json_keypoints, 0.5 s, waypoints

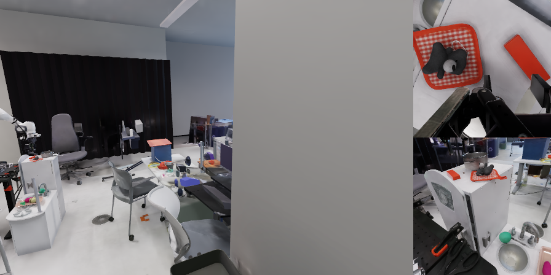R 514 11 91, -3 -6 -100, -53 84 -4, 51. Camera 1527 -2984 790, 36 91 -22, 93 -36 0
{"arm": {"points": [517.8, 18.7, 210.6, 533.0, -18.6, 92.2, 495.3, 40.9, 89.6]}}

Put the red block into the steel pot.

{"arm": {"points": [485.3, 32.9, 218.5, 518.6, 22.1, 98.5, 452.3, 43.7, 98.4]}}
